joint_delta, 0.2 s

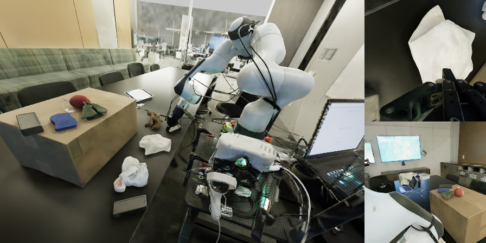R joints -77 55 39 -133 19 163 -43, 428 -129 103, 26 59 -77, 31 70 64, 0. Camera 195 564 627, 17 -84 -52, -95 -29 15

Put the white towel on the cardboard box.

R506510493513493488491540
